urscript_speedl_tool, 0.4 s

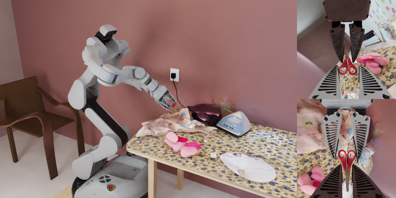R 167 660 1690, 70 71 10, 66 -69 31, 29. L 162 676 1730, 52 14 -84, -66 69 -30, 62. Base. Camera 887, 0 34 94, 100 0 0

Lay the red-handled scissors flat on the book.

speedl(in_tool([-0.001, -0.001, 0.000, 0.00, 0.00, 0.00]), a=5) # right
rq_move(203) # right
speedl(in_tool([0.001, -0.004, 0.000, 0.00, -0.01, 0.00]), a=5) # left
rq_move(153) # left
set_base([0.000, 0.000, 0.000])
